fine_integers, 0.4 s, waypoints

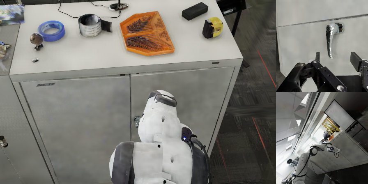R 744 205 -265, 53 44 -73, 66 32 67, 65. Camera -28 6 855, 63 22 -75, 34 -94 0
74430,20450,-26490,13646,23388,10121,6496

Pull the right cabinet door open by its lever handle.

78950,23984,-33190,13783,23446,10035,4616
